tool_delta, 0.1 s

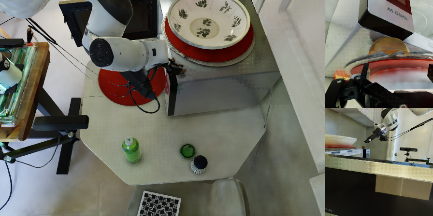R 47 655 552, 55 67 50, -67 0 74, 88. Camera 1018, 1 88 47, 100 -1 0

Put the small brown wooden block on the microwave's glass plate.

R501493517500500500499
